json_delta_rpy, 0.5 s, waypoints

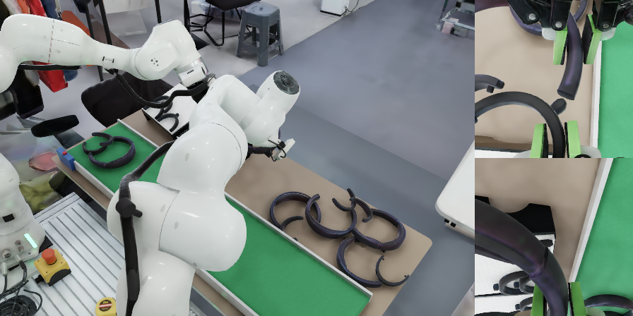R 574 -49 234, 5 49 -87, -98 -14 -14, 15. L 579 33 250, 10 -53 -84, -98 -21 1, 13. Camera -104 -720 1051, 52 52 -67, 71 -71 0

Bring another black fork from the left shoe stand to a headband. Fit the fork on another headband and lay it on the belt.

{"right": {"position": {"x": -0.1, "y": 1.1, "z": 0.4}, "rotation": {"roll": 0.2, "pitch": 0.0, "yaw": -0.1}, "grip": 0.00}, "left": {"position": {"x": -0.2, "y": 0.1, "z": 0.2}, "rotation": {"roll": 0.0, "pitch": 0.0, "yaw": -0.1}, "grip": 0.31}}
